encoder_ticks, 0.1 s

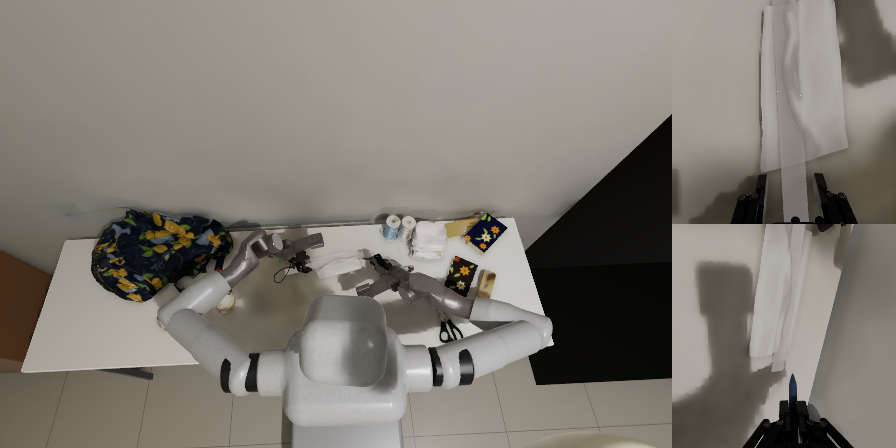R joints 43 66 -79 -125 -24 29 23, 405 -116 82, 64 41 -66, 60 28 75, 7. L joints -57 50 75 -96 -23 42 -49, 422 123 30, 8 -43 -90, -98 -18 0, 44. Camera -98 1 1309, 47 1 -88, -3 -100 -2
2534,2804,1148,622,1772,2376,2307,7,1404,2618,2903,951,1785,2521,1490,44

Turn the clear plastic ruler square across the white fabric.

2526,2805,1162,613,1806,2393,2298,0,1411,2617,2903,948,1783,2531,1498,44
